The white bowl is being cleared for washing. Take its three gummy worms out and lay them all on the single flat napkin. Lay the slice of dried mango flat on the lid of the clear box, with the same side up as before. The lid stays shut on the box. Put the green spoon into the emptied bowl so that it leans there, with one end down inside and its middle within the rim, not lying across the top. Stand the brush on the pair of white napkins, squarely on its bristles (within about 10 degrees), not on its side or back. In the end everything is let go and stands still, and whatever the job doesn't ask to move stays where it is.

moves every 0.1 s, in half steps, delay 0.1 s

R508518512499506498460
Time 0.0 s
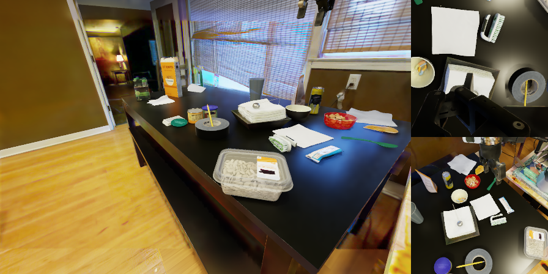C526 R582487406484598489413481455088e630399301

R516536523501510497460
R525558539502518495460
R533572551502522495466
R538580555501524493476
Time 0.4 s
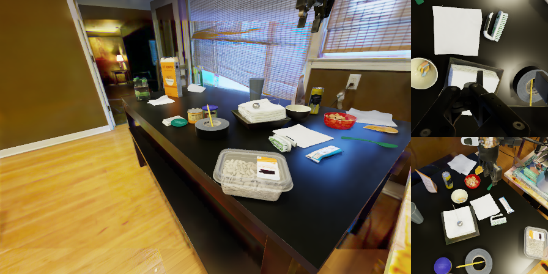C526 R583491408484598489411481459060e628399304

R539582557501526493485
R539580557503528492495
R537580558503528492500
R528558544502522495500
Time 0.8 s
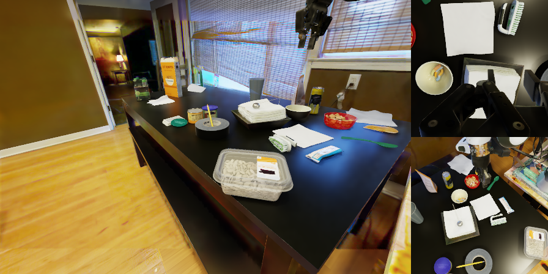C526 R589504416487599492406485469040e625400311

R528558544503520496500
R528560549503522496500
R531566556503526496500
R526554545501522497500
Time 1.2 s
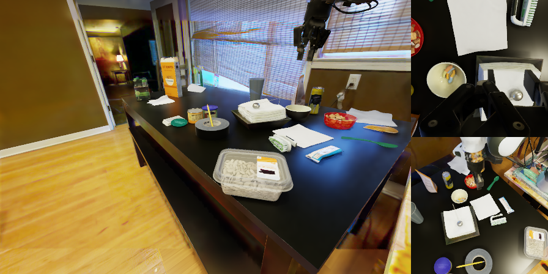C526 R593513422490599494403488478040e621401317

R526558550501522497500
R526560554501524497500
R529566564503526496500
R524552555503522496500
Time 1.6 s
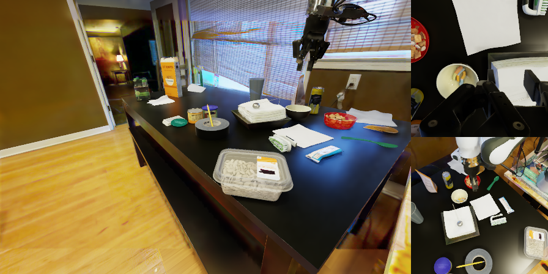C526 R597523427491599495401491487040e618404324

R525556557502522495500
R525560561503524496500
R530568566503526496500
R525554557501522497500
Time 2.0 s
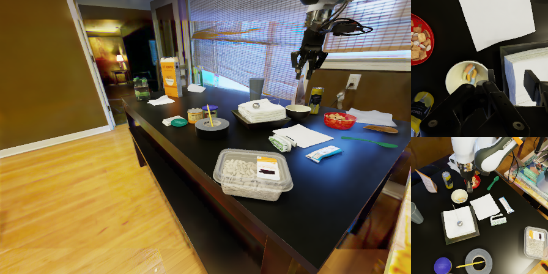C526 R601532433493600497400493497040e615407332

R526558558500522496500
R528562562503522496500
R530568567503526496500
R525556557503522496500
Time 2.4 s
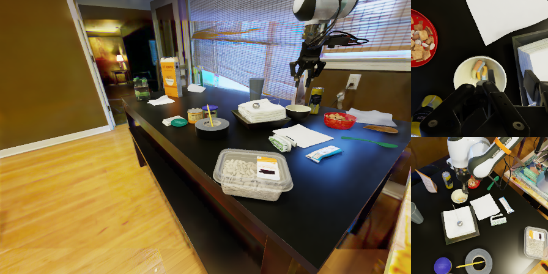C526 R605541439496600498400496506040e612412340

R525556557503520496500
R523552556503520496500
R522548554503520496500
R520542550503518496500
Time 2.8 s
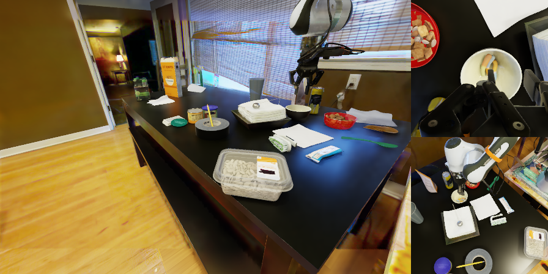C526 R609550445498600498401498515040e609418347

R517536545502516499500
R511524537502512499500
R509518533503510501500
R508514530503510501500
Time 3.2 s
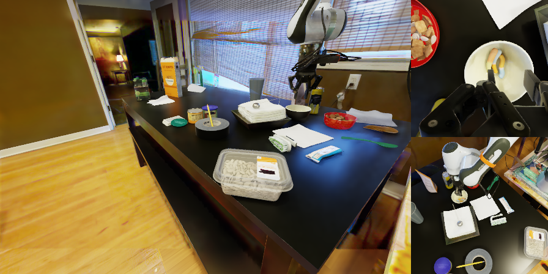C526 R611556448500600498402500520040e608422352

R508514530503510501500
R509514527503510501500
R509516527503510501500
R509516527503510501500
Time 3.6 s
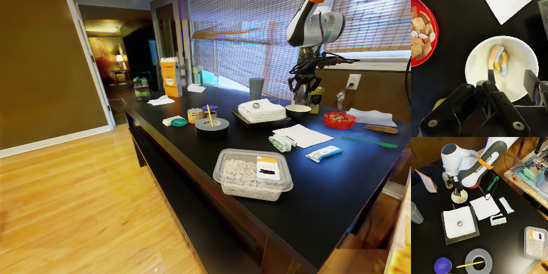C526 R612558450500600499403500523040e607425354

R508512525503508501500
R504508522503506501500
R502502519503506501500
R502500517
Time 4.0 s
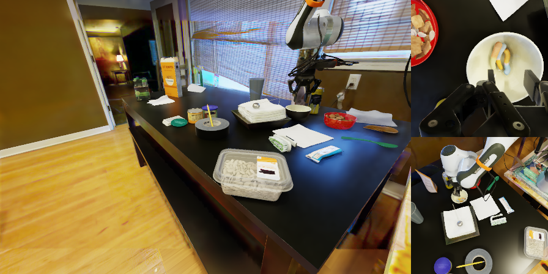C526 R613560451501600499403501525040e607426355

R501498515
R501498515
R502500513
R502500508
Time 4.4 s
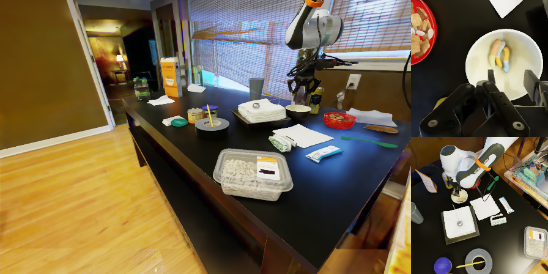C526 R613559453500600500403500526040e607427356

R500502504
hold
hold
hold
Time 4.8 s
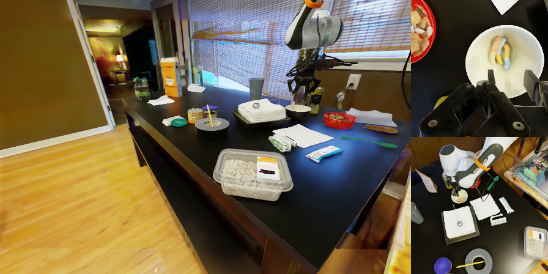C526 R613560454500600500404500527040e607427356

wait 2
R499518498
R501538497500504500500
R503562496
R505572496500504500500
R504566498
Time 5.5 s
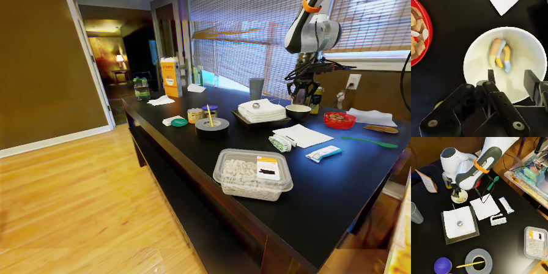C526 R613565453500600500404500529040e606429358

R503556501
R502544504
R501534506
R501520506
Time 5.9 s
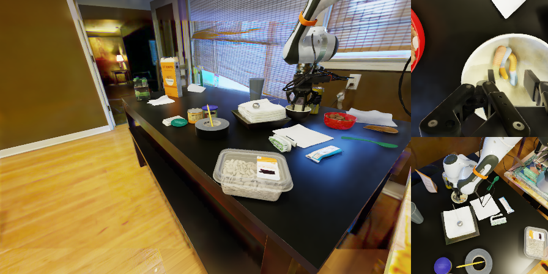C526 R614574452500600500405500530040e606434361

R500516504
R502516504
R501516502
R501518502
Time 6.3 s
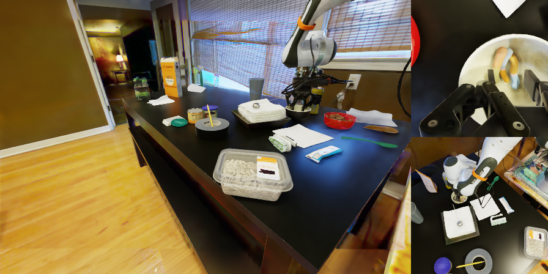C526 R613577453500600500405500531040e606436363

R501518502
R502516504
R502514504
R502508504
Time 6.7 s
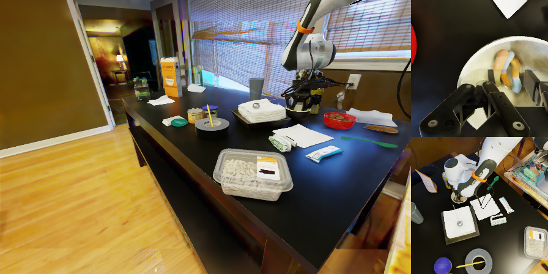C526 R613579453500600500405500531040e605438364

R502504504
hold
hold
hold
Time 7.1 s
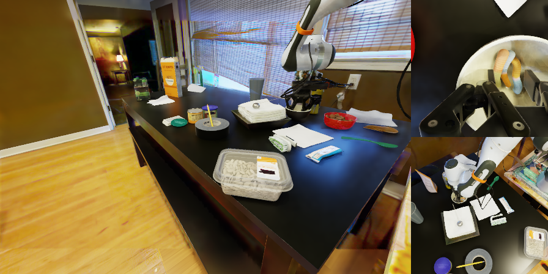C526 R614580453500600500405500531040e606438364

hold
hold
hold
hold
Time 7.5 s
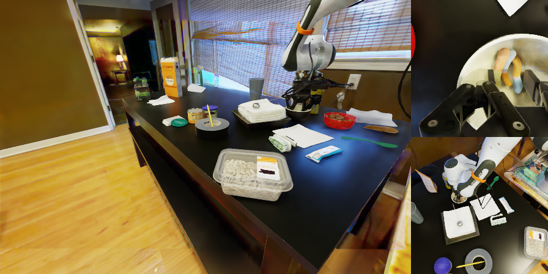C526 R614580453500600500404500529040e606438364

hold
R499508498
R500514500
R502516499
R502516499
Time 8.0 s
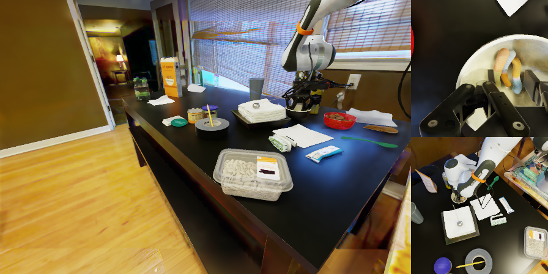C526 R614580453500600500404500529040e606438364

R502516499
R502516499
R502516499
R502516499
R502516499
R502522499499500498494
R502528499499500498494
R502528499
R502520499
R502518499
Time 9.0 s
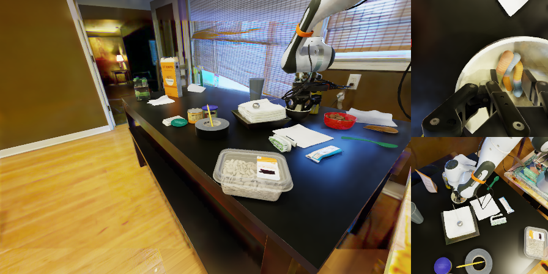C526 R614582453500600500404500529034e606439365

R502520499498500501495
R502522499498500501495
R501520497
R500520496
